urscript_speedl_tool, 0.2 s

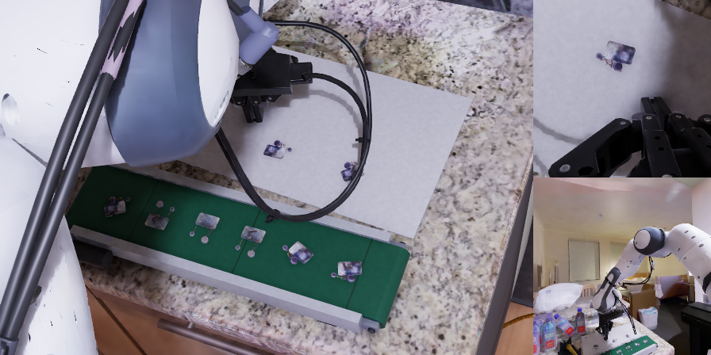R -155 846 625, 0 100 -4, -100 1 9, 8. Camera 863, -14 84 52, 99 16 0

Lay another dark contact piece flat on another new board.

speedl(in_tool([0.031, -0.038, 0.001, -0.01, -0.03, 0.08]), a=5)
rq_move(255)
